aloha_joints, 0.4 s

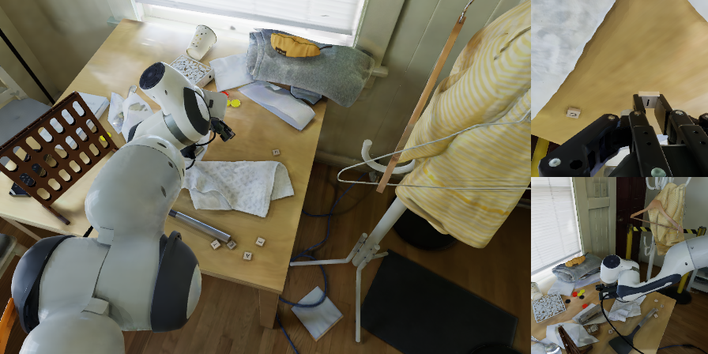R joints 31 63 6 -58 -38 134 76, 739 426 74, 45 -13 -88, 31 95 2, 17. Camera 301 -46 868, 41 31 -85, 62 -79 1
[0.539, 1.102, 0.100, -1.011, -0.670, 2.340, 1.320, 0.19]

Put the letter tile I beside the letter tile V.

[0.634, 0.714, 0.091, -1.612, -0.774, 2.444, 1.579, 0.00]
